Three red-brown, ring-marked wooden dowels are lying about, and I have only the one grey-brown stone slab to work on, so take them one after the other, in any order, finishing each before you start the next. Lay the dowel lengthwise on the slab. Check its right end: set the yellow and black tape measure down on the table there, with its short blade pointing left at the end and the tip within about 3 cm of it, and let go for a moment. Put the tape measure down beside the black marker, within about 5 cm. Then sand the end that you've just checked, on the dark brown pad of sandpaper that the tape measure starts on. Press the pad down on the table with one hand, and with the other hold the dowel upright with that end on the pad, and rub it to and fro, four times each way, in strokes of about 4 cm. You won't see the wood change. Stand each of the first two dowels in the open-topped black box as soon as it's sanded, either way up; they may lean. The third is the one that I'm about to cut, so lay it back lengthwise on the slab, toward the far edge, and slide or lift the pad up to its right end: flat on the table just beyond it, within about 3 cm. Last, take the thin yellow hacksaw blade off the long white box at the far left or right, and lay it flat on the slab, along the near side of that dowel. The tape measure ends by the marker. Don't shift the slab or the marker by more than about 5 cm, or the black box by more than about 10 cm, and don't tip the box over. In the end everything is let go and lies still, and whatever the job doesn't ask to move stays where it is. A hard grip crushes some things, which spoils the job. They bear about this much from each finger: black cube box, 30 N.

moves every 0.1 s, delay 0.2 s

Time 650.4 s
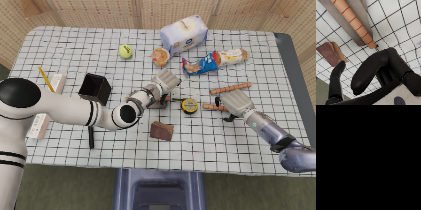C569 R566665306475596491464500593052e609563252 L512660325521597486556500583101e439571278

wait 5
L511504498500501500500
L521509495
L530512492500502500500
L533513491500503500500
L530511492
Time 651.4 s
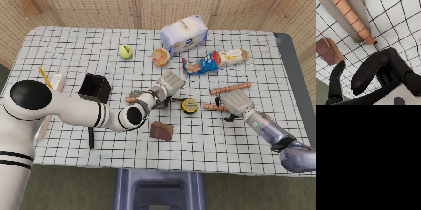C569 R567665306475596491465500594052e609563252 L519664323521597485557500582101e445573278

L530513492500502499500
L531515493500502499500
L523511493
L514514495
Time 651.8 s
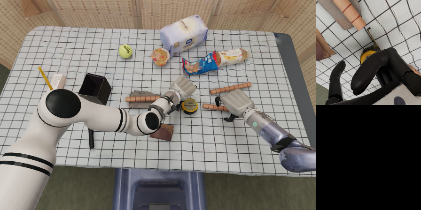C569 R567665306475596491465500594052e609563252 L530668321520597485560500580101e454578276

L508520499
L505524498
L502524498
L500514499500501500460
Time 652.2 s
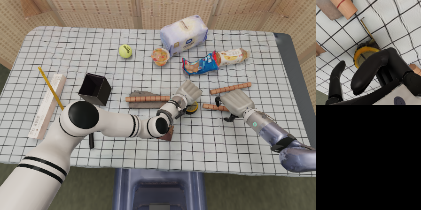C569 R567665306475596491465500594052e609563252 L535675319521597485560500580101e460584273

L500504499500501500460
L500500501500500500460
L500499502500499500460
L500499502500499500460
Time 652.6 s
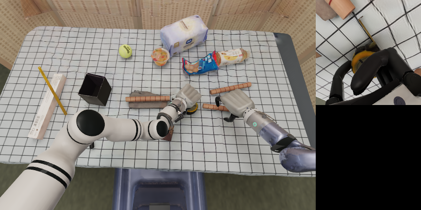C569 R567665306475596491465500594052e609563252 L536680319520597484561500579072e461589271

L500500501500500500460
L498487499
L496473496
L484475495501498500490
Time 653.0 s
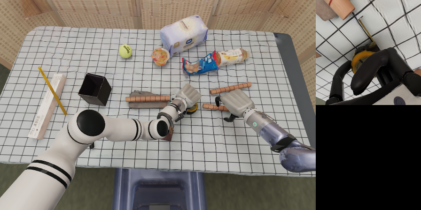C569 R567665306475596491465500594052e609563252 L536679318520597484561500579072e460588271

L472484492501496500490
L467491489500495500490
L467493490500495500490
L466496490501496500490e478493503
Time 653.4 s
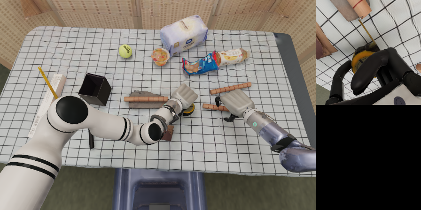C569 R567665306475596491465500594052e609563252 L527672313521597485558500581072e452581276

L465498489500496500490e478495502
L478498494
L478497496501498500490
L471497493501498500490
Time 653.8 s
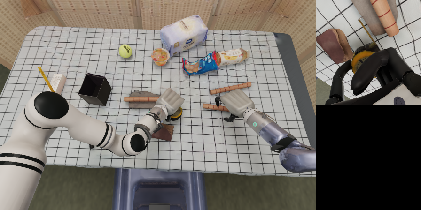C569 R567665306475596491465500594052e609563252 L516671309522597485554501584072e444579276

L463499491500496501490
L477499496
L478499497500503500490
L471498494501508500490
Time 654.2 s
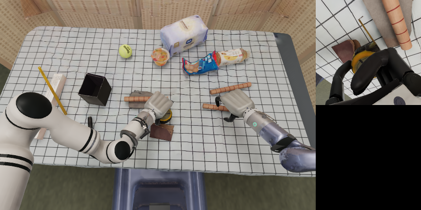C569 R567665306475596491465500594052e609563252 L505670305522597486551501586072e436579275

L461500494501508501490
L475500497500505500490
L475500498500505501490
L470499496501507500490
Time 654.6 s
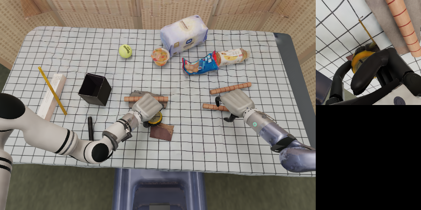C569 R567665306475596491465500594052e609563252 L493670302521597484559500581072e423575272

L460501496501507501490
L474501499501504502490
L474501500501505502490
L470499496500507500490
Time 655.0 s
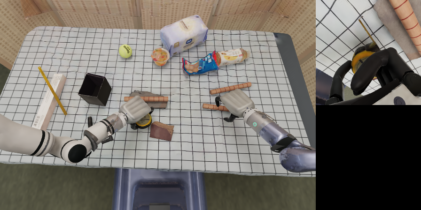C569 R567665306475596491465500594052e609563252 L483670300520596483566500575072e414572268

L458502497501507502490
L473501500502505502490
L474501500502505502490
L470499496500507500490
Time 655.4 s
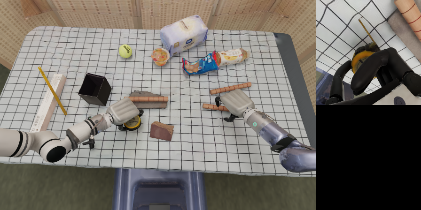C569 R567665306475596491465500594052e609563252 L471671298518596481572500569072e407568264

L460501497501508502490
L475500501502506501490
L476500500502506501490
L471501497501507500490
